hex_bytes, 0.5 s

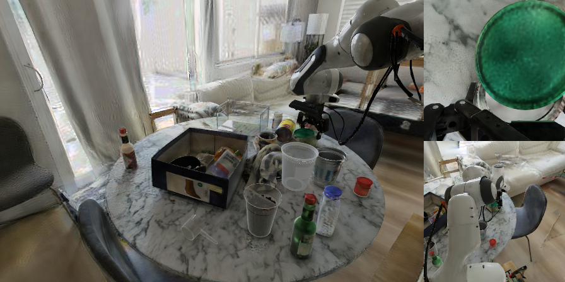R 445 470 939, 1 100 -3, -50 3 87, 88. Camera 510, -1 46 89, 100 3 0

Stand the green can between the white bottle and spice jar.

8038007FD804801810005
